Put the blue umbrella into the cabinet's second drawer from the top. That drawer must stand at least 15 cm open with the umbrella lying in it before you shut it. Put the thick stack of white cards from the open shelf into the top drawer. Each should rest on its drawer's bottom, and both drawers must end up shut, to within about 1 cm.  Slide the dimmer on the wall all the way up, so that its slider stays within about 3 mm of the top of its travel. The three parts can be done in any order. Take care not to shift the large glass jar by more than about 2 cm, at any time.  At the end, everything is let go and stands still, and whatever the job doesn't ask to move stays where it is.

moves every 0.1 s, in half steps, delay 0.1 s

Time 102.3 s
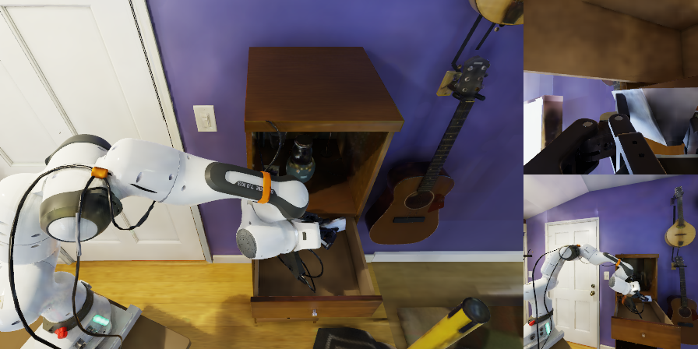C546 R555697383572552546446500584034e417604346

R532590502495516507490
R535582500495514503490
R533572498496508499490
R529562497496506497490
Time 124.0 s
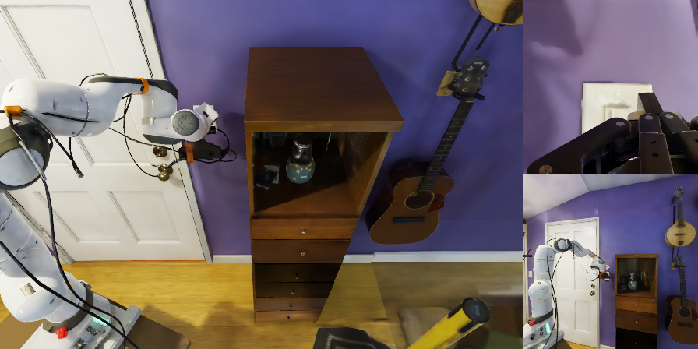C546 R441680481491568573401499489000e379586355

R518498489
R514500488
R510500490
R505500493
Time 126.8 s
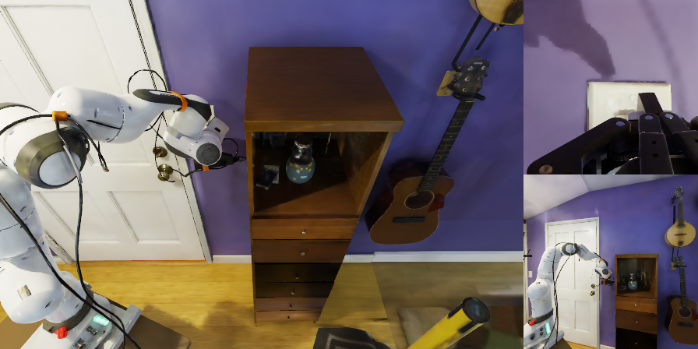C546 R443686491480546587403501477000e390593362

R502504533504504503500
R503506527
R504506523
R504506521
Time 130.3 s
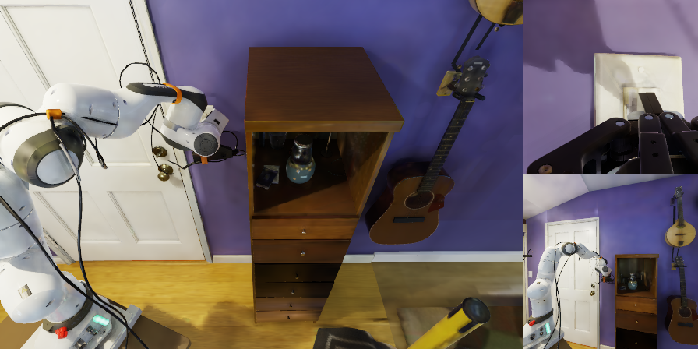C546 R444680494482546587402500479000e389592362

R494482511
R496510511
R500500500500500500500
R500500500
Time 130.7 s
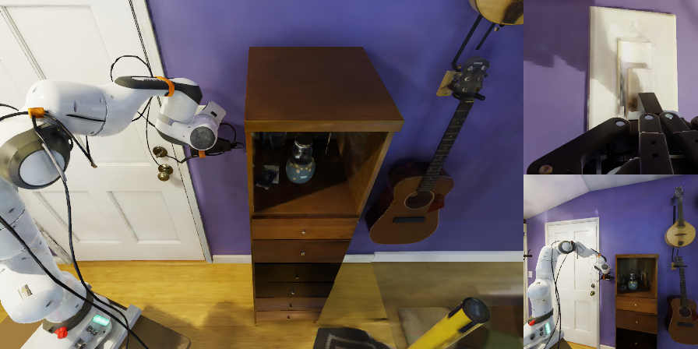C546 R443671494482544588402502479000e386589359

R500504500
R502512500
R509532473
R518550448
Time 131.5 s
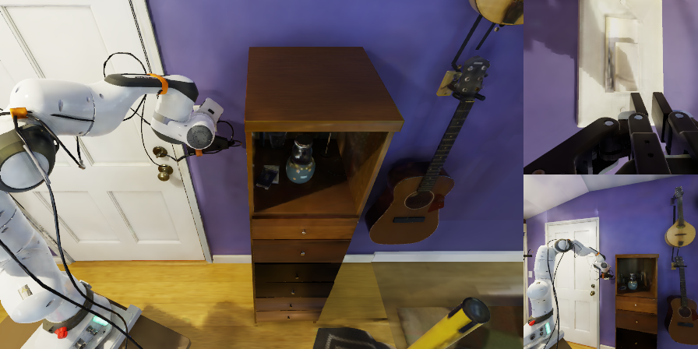C546 R441666489481542589402501478016e382587355

R519566418496502497540
R517564430496502497540
R517562440496502497540
R518558446496502497539
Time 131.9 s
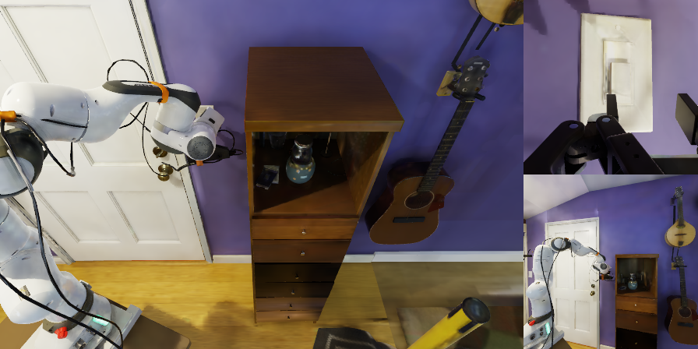C546 R442668481481542589402501478053e380586351

R519556451496502499530
R519556453496502499520
R521556453496502497511
R519556453
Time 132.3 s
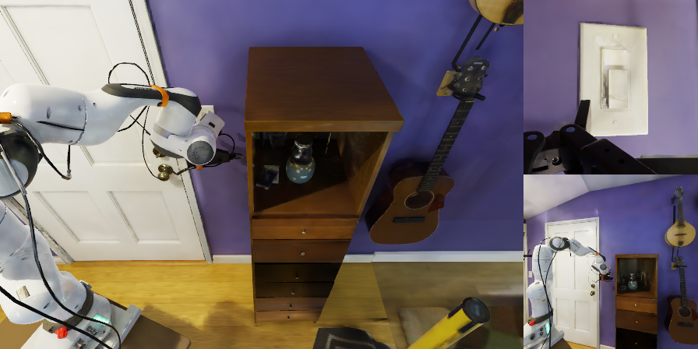C546 R442669478480542589402501478086e379585350

R518554459
R517552464
R518550469
R518548471
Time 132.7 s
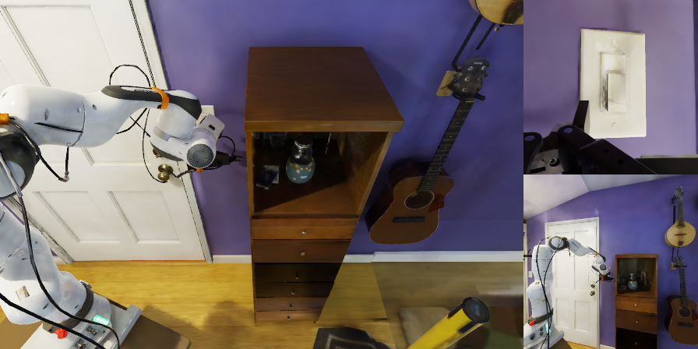C546 R443670475481543588402501478087e379585349

R516544477
R513530486
R508518499
R505508507
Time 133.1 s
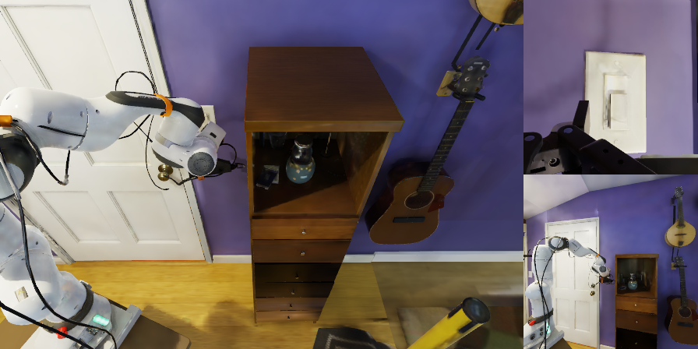C546 R444675471482544588402502479087e379585349

R503502509
R503498509
R503496509
R503496509
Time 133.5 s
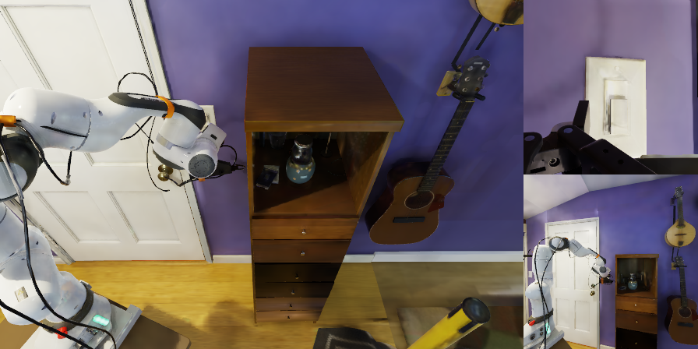C546 R444677471482544588402502479087e380585349

R503496507
R501500506
hold
hold
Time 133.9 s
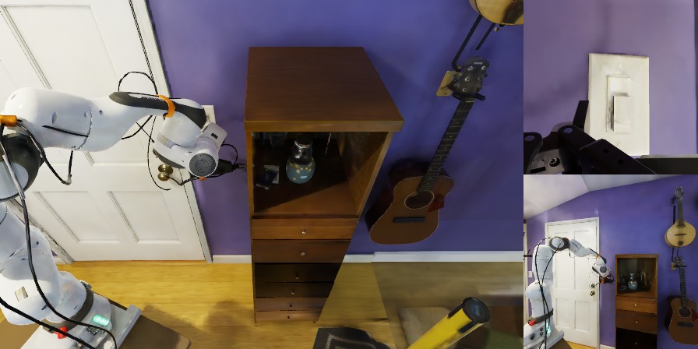C546 R445676472482544588402502479087e380585350

hold
hold
hold
hold
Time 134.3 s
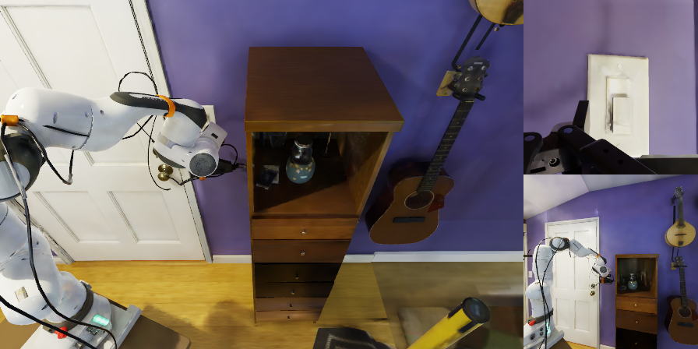C546 R445676472482544588402502478087e381586350

hold
hold
hold
hold
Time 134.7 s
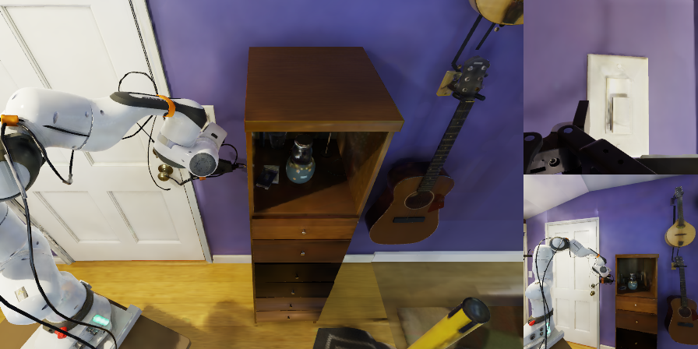C546 R445676472482544588402502478087e381586350

hold
hold
hold
hold
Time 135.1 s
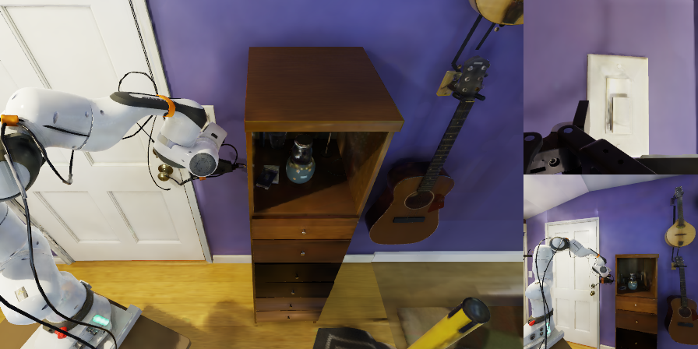C546 R445676472482544588402502478087e381586350

hold
hold
hold
hold
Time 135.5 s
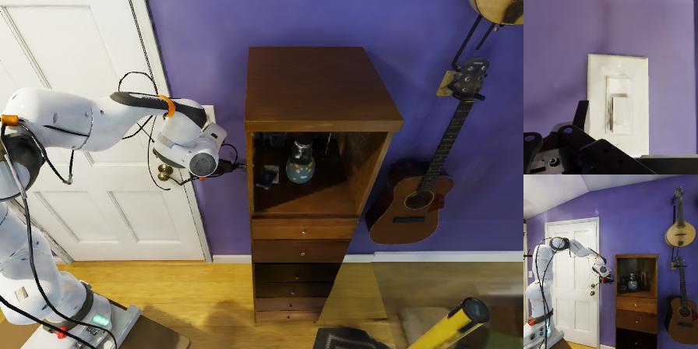C546 R445676472482544588402502478087e381586350

done
